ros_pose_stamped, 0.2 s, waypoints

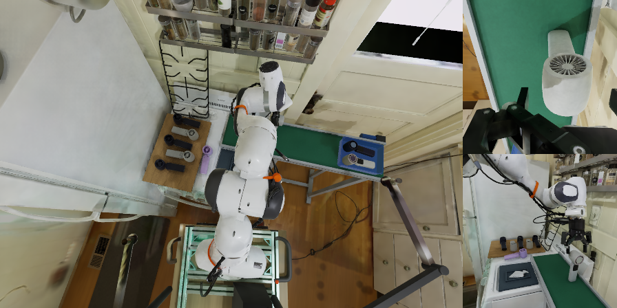R 639 -205 226, -8 -30 -95, 98 -20 -3, 86. Camera 132 -7 1152, 31 3 -95, 6 -100 -1
pose: {position: {x: 0.6394, y: -0.2046, z: 0.2256}, orientation: {x: 0.763, y: 0.628, z: -0.128, w: 0.089}}
gripper: {position: 0.0862}

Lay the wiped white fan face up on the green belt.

pose: {position: {x: 0.6398, y: -0.1972, z: 0.2381}, orientation: {x: 0.763, y: 0.646, z: -0.024, w: 0.015}}
gripper: {position: 0.0863}
